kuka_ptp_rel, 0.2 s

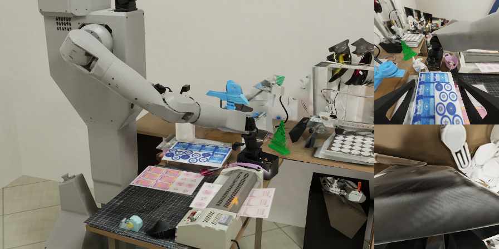R joints -54 11 85 37 50 14 56, 621 251 35, 22 10 -97, 27 95 16, 21. L joints -52 4 4 -143 6 22 1, 319 240 264, 93 -3 -37, -3 -100 1, 89. Camera 955 -1659 933, -32 88 -34, 94 34 0

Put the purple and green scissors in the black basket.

R: GRIP(0.0)
L: GRIP(89.1)
